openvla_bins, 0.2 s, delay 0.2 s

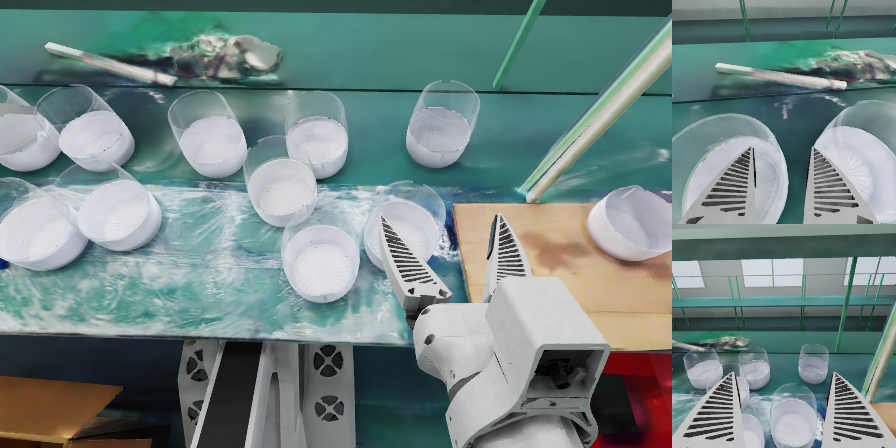R 116 1 375, -1 -67 75, 100 0 1, 119. L -786 -283 824, 12 -25 96, 99 13 -9, 72. Base. Camera 747, -1 -46 -89

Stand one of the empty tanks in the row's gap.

128 128 128 128 128 128 252 126 128 107 126 126 129 153 128 128 128
